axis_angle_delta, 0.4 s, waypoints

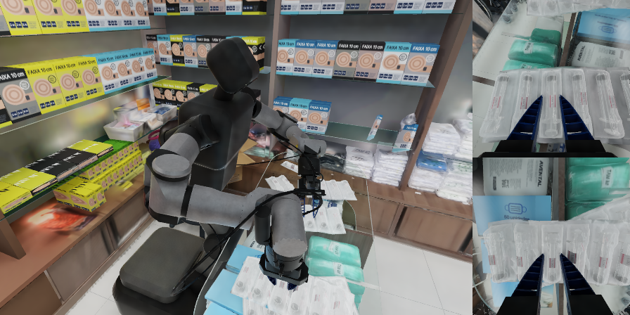R 341 -383 41, 1 21 -98, 100 -2 0, 29. L 377 -29 16, 16 -62 -77, -97 -25 0, 32. Camera 378 -844 693, -31 82 -48, 94 35 0

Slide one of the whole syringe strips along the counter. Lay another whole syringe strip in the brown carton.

right position: -0.1 0.0 0.0; rotation: -0.17 0.02 -0.99 0.8; gripper: 0.0
left position: 0.0 0.0 0.9; rotation: -0.90 -0.44 0.05 0.8; gripper: 0.0
